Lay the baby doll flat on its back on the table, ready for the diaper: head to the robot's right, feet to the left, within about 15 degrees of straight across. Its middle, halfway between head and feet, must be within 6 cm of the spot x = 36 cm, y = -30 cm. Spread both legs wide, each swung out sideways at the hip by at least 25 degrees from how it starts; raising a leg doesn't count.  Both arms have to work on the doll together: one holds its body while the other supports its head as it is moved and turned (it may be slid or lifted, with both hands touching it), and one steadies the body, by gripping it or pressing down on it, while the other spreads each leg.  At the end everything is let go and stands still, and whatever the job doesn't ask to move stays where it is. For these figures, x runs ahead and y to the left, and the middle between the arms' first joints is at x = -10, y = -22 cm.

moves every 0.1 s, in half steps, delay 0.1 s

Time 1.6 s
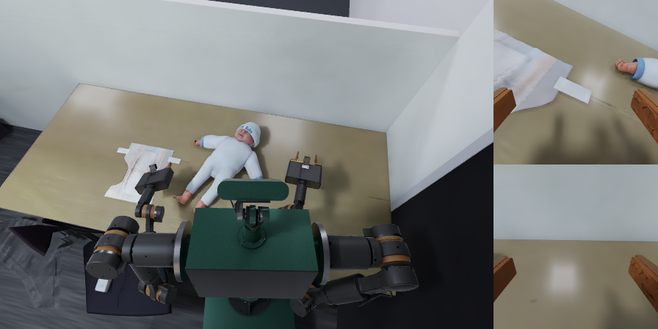C561 R558739400526513596596495474072e553764263 L395759397505540592595469509072e399778269

R405420515515496496500e446470523
R424432509512496497500e457474518
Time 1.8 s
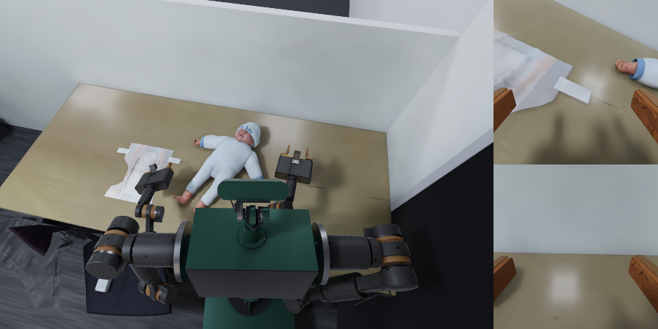C561 R548730402525506597597495475072e547761266 L395759397505540592595469509072e399778269

R442448505510496497500e469480512
R464472501e483488507
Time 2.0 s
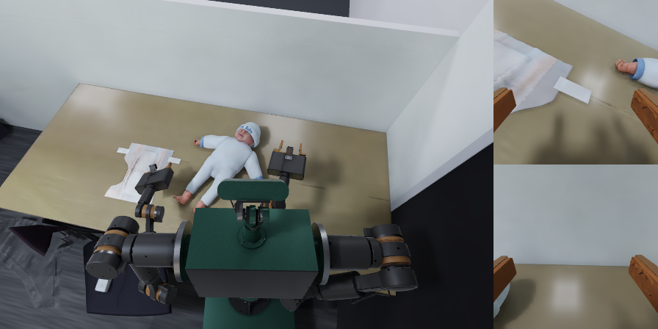C561 R541723403524501597597495476072e543759268 L395759397505540592595469509072e399778269

R480492500e493496503
R491500499
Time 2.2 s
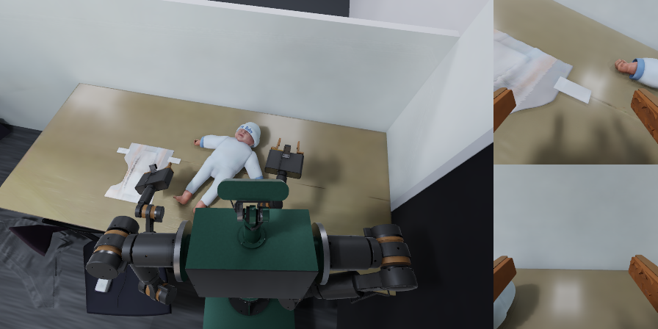C561 R538721403524500597597495476072e541758269 L395759397505540592595469509072e399778269

R494502498
R494502501
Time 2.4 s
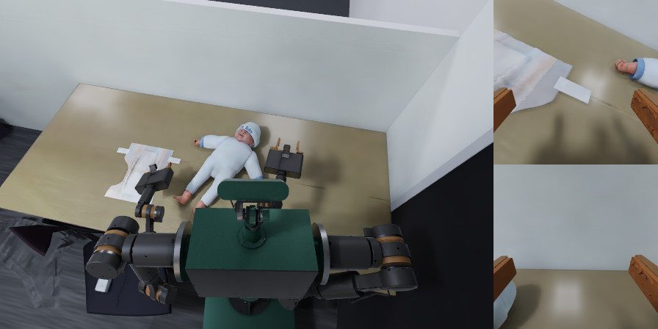C561 R538720403524500597597495476072e541758269 L395759397505540592595469509072e399778269

R494502501
R494502498
R496500499
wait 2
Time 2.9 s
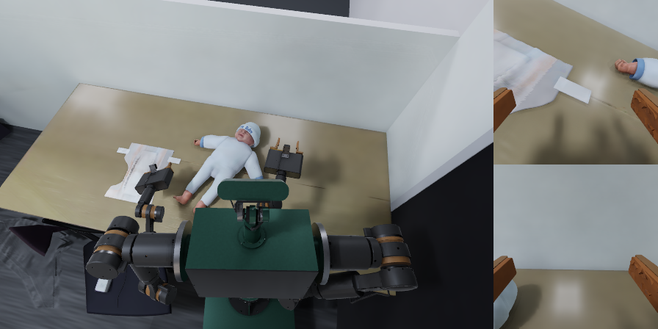C561 R538720403524500597597495476072e541758269 L395759397505540592595469509072e399778269

R495502504e502502504
R479504512500494503500e507508515
R461506524499488509500e509512531
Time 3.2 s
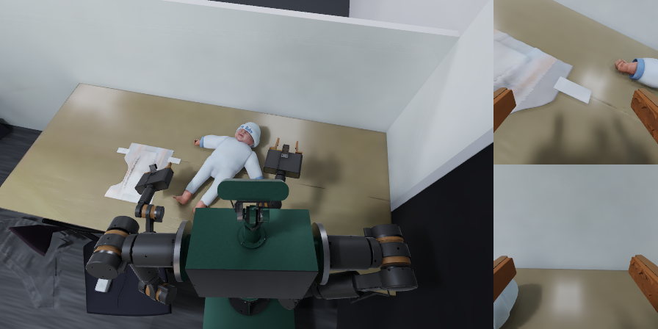C561 R536721404523500597597495477072e541758270 L395759397505540592595469509072e399778269

R445510535499484512500e512516548
R428512544498482513500e516518563
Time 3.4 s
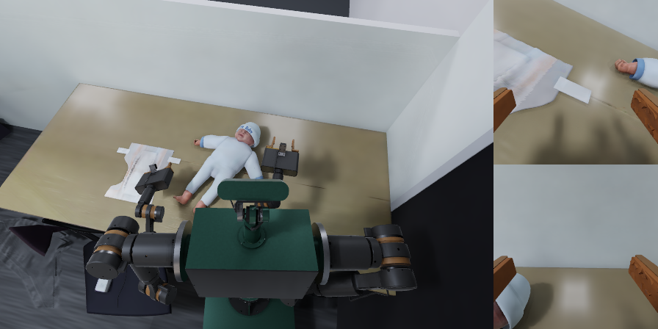C561 R531722407518502598598500482072e542759274 L395759397505540592595469509072e399778269

R418518552495480514500e518516577
R415518557493476513500e521512587
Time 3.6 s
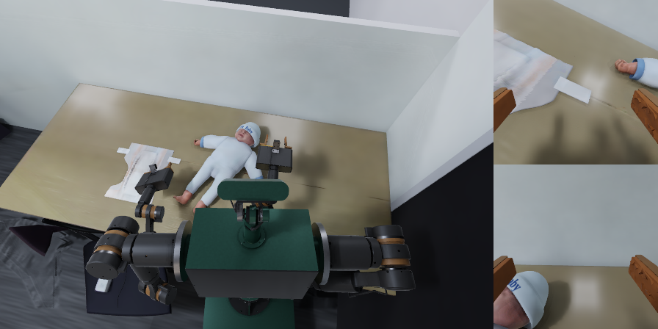C561 R523724412510504599599505489072e544761281 L395759397505540592595469509072e399778269

R414524561490476510500e523508595
R417528563487478508500e524500604
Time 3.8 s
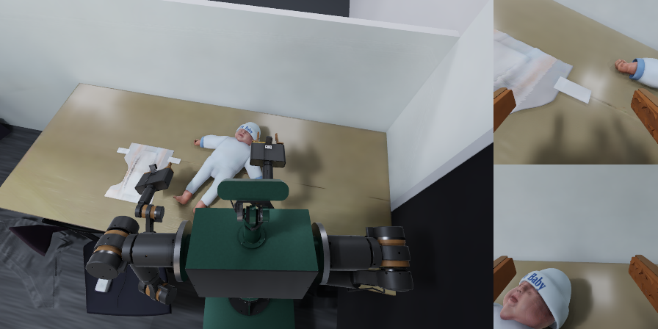C561 R514727418501508600600510498072e546762291 L395759397505540592595469509072e399778269

R428530566484482505500e526492608
R439530567482484504500e525482609
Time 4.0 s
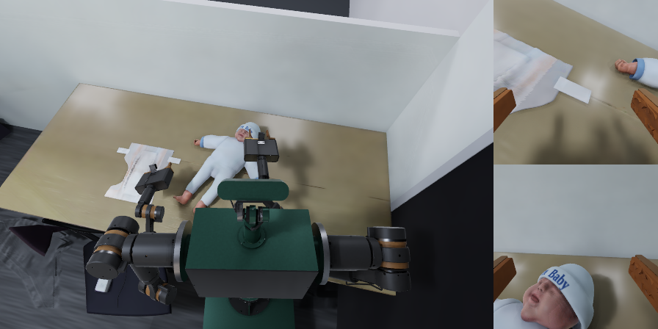C561 R505731425493514599599513506072e549762302 L395759397505540592595469509072e399778269

R454530568482486502500e525476605
R470528565481492499500e525468599
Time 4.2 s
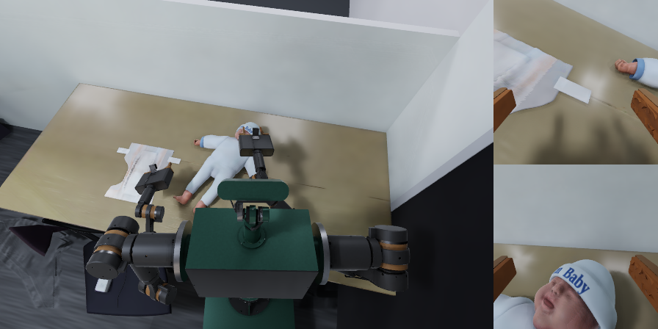C561 R499735432486522597598516510072e552760313 L395759397505540592595469509072e399778269

R484524560481496499500e523464591
R495516555484496498500e521462580
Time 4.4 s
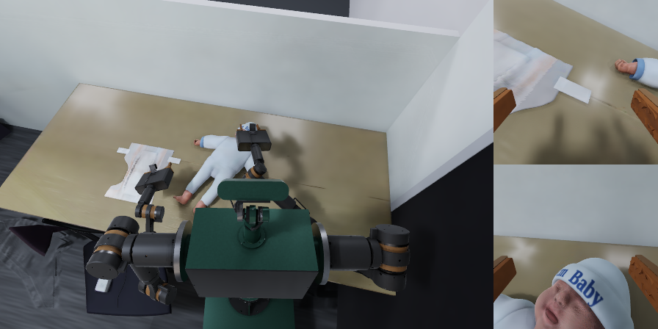C561 R496739439484529594598516512072e554756323 L395759397505540592595469509072e399778269

R504512550485498497500e518464567
R508508540487502498500e515466555
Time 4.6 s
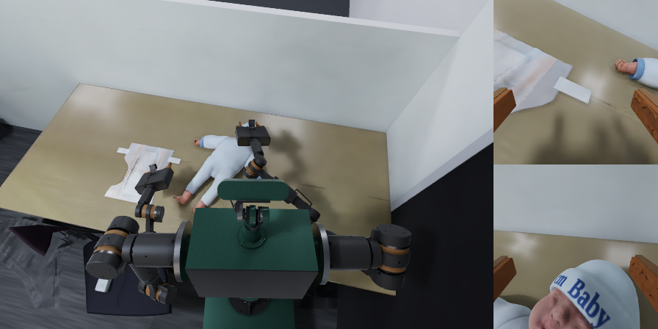C561 R495741444483535592598517512072e556753331 L395759397505540592595469509072e399778269

R508502530491502499500e511472540
R506500519e506484522
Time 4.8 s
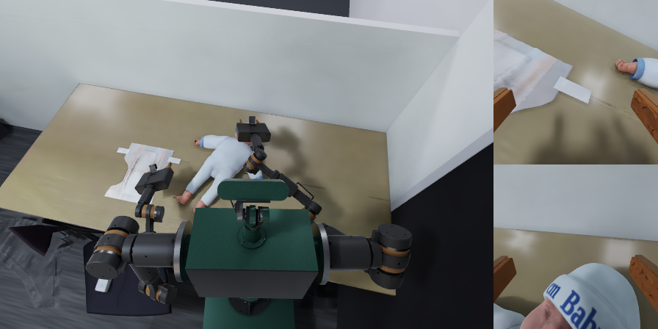C561 R496742448483540590598517511072e558749336 L395759397505540592595469509072e399778269

R503498507e501494508
hold
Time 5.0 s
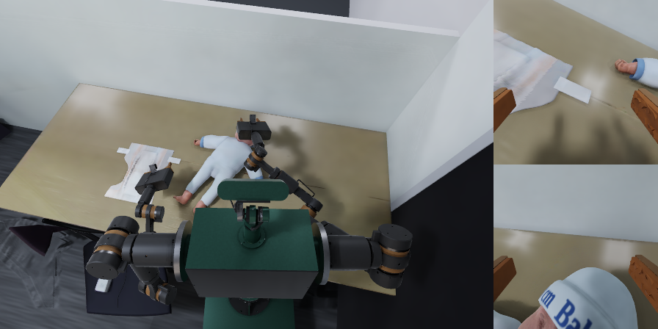C561 R497742449484541590598516510072e558748338 L395759397505540592595469509072e399778269

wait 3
L500498500508514499500
L500494500517528497500
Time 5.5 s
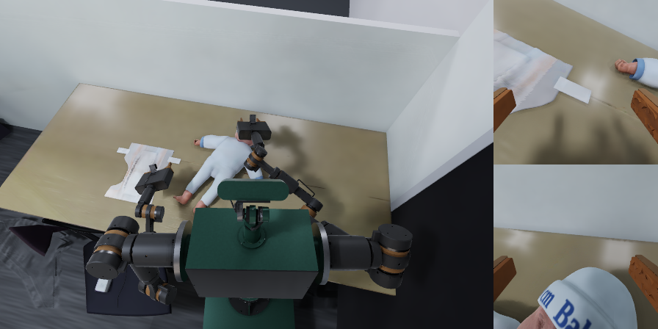C561 R497742449484541590598516510072e558748338 L395759397507538592595469506072e396777268

L494498495514530498500
L494496498514530498500
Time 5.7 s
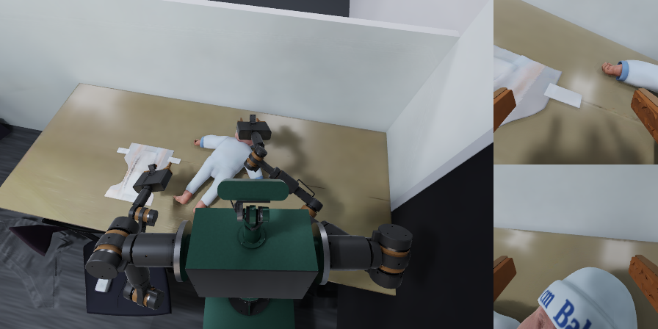C561 R497742449484541590598516510072e558748338 L396758397518531593594467493072e383775263

L496492499511532498500
L497490500507534497500
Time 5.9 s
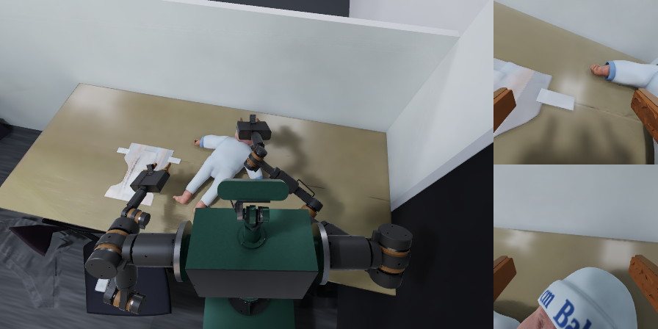C561 R497742449484541590598516510072e558748338 L396756397529526592592465480072e367769260

L500482503502536497500e314388529
L500480503497536500500
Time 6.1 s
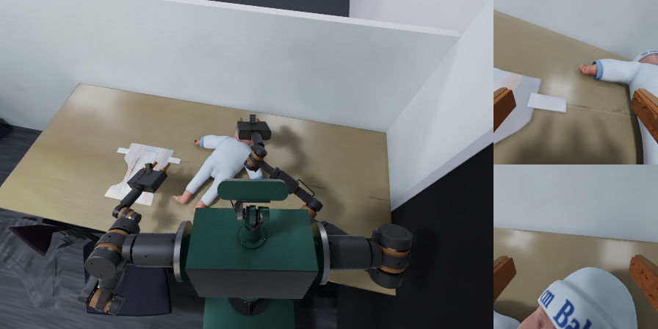C561 R497742449484541590598516510072e558748338 L396755397542523588588464468072e348759261

L502490501496522502500
L503490502492514504500
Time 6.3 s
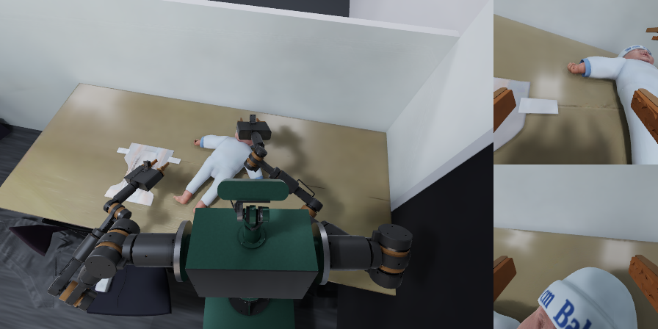C561 R497742449484541590598516510072e558748338 L396752398552523583583464458072e331746266

L505478506489516505500
L507474507488520506500
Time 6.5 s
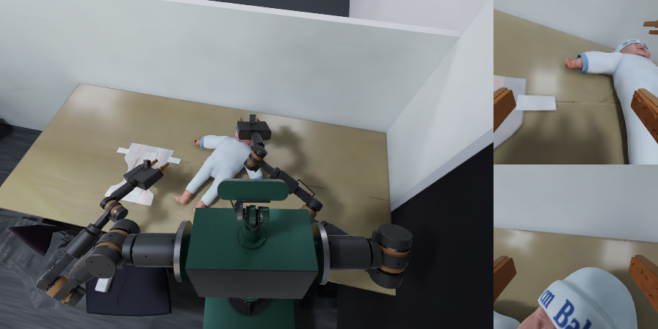C561 R497742449484541590598516510072e558748338 L397751398556527579581462455072e324738270

L505486504492512504500
L505488504490508507500
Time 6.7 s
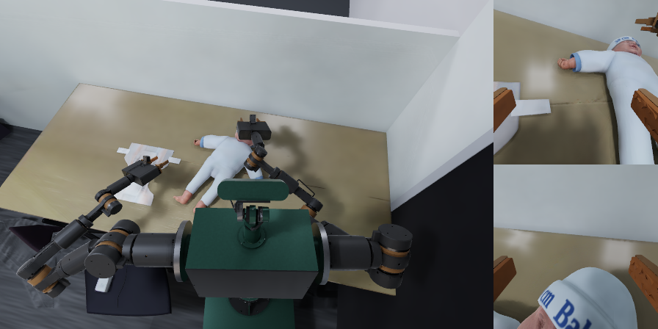C561 R497742449484541590598516510072e558748338 L397748399560530574579462452072e317727277

L505480506486510509500e464410553
L507474507485512511500e467396560
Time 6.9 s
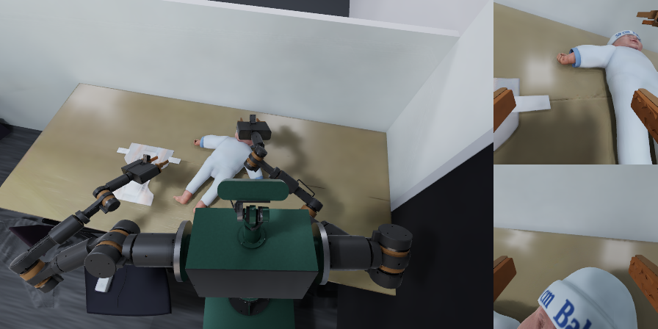C561 R497742449484541590598516510072e558748338 L397747399561535571578461452072e313720281

L506484505489508509500
L503492502496504505500
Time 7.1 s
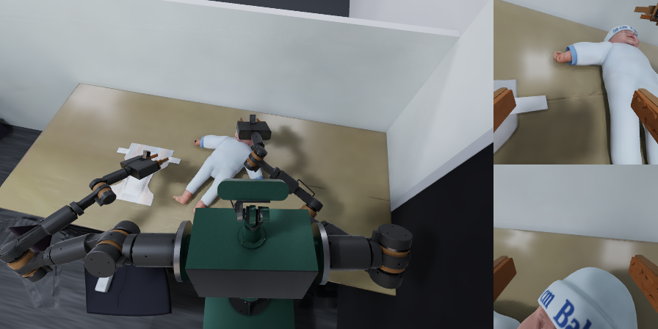C561 R497742449484541590598516510072e558748338 L398745400563541566578461450072e310710287

hold
hold
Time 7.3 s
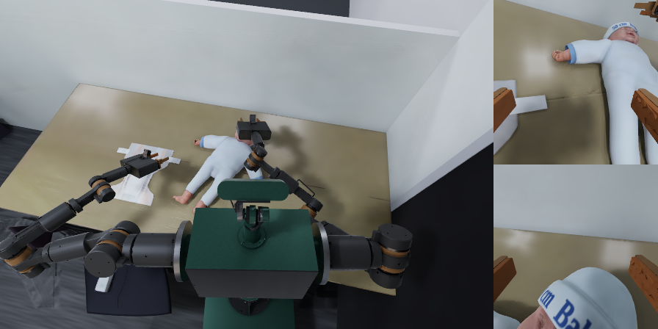C561 R497742449484541590598516510072e558748338 L399744400563542565578462450072e310708289

hold
hold
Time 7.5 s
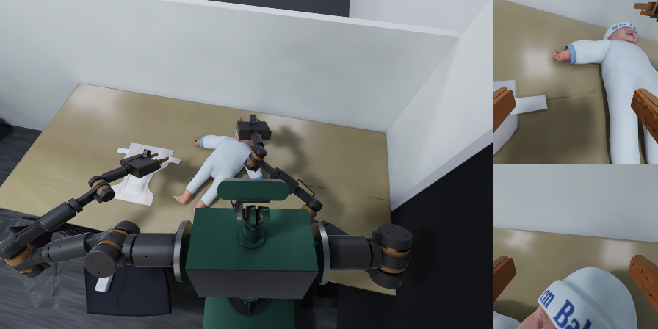C561 R497742449484541590598516510072e558748338 L399744400563542565578462450072e310708289

L500502500e499498502
L500506503496500505500e498484513
L500508507492502511500e495464531
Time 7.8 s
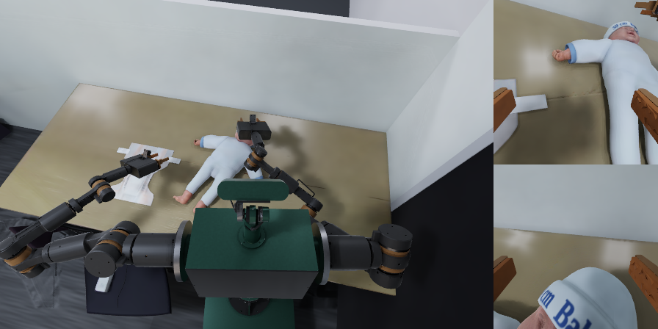C561 R497742449484541590598516510072e558748338 L398745400562543565578462450072e310707289

L501510513491504516500e494446545
L503510517490504520500e498434560
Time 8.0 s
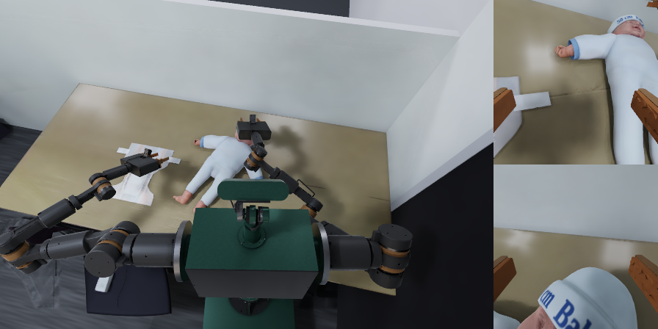C561 R497742449484541590598516510072e558748338 L398746401561548563579464451072e309703293

L509510521487504525500e505422575
L520508527488504526500e513416591
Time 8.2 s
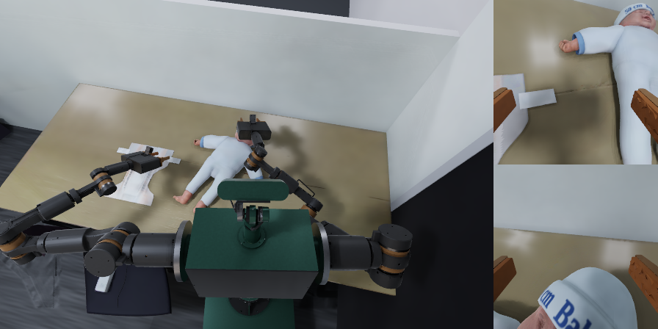C561 R497742449484541590598516510072e558748338 L398746403557556560582469452072e309696300

L534510527490506527500e525416602
L545496533493506527500e540414608
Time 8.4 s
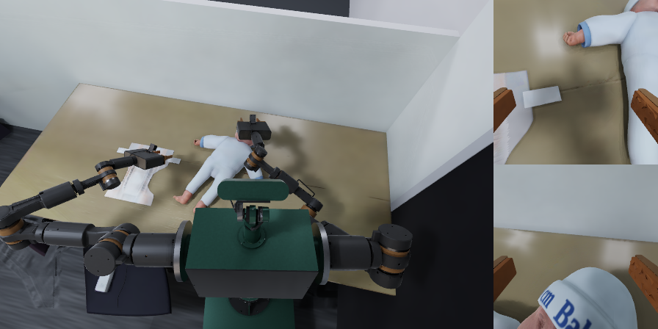C561 R497742449484541590598516510072e558748338 L400748406552564557584474452072e311687310

L565496532494506525500e557420615
L583498528495508524500e572428619
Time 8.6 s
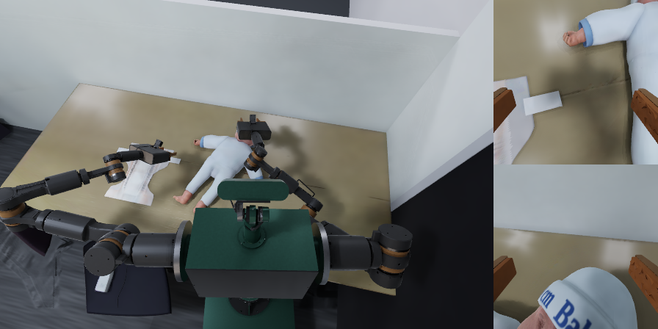C561 R497742449484541590598516510072e558748338 L406747410546570554585481452072e316678321

L601498524498508520500e586438616
L617500516500508517500e595450611
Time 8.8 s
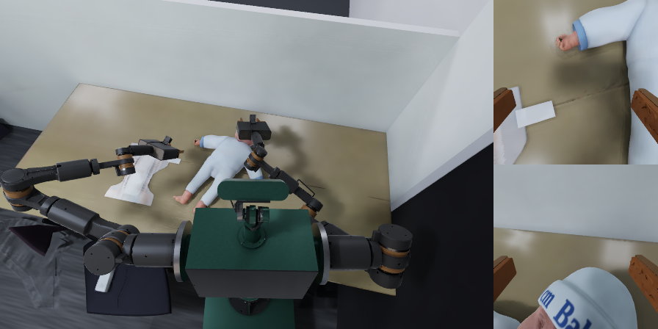C561 R497742449484541590598516510072e558748338 L414747413541575552586488450072e324670333

L628502504501510513500e604462602
L633502493501512508500e605472591
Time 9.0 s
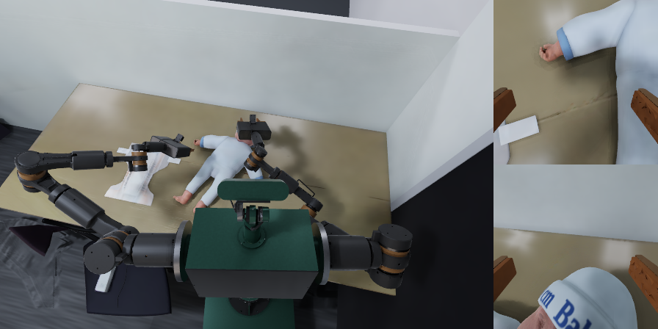C561 R497742449484541590598516510072e558748338 L427747414538577551585493448072e334665345

L633504483502512504500e604482578
L628506474502510501500e600490567
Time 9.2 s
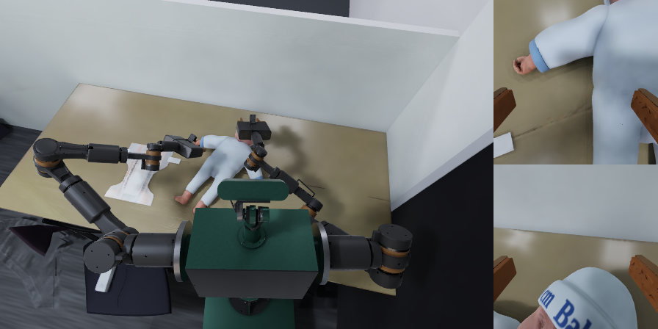C561 R497742449484541590598516510072e558748338 L440747414538577551584495445072e345663354

L614506469500508500500e590498553
L595506470501508498500e575502539
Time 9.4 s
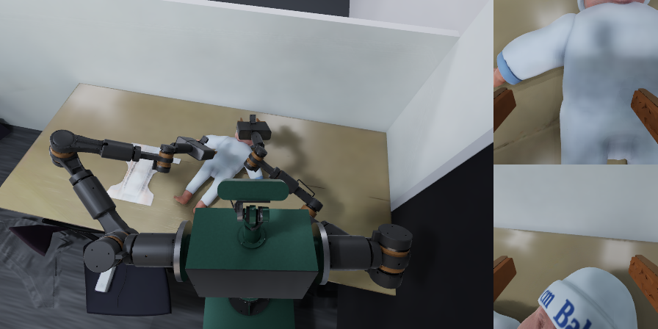C561 R497742449484541590598516510072e558748338 L453747411539577550582496443072e354662360

L570506474501506498500e554502527
L542504483e533502516
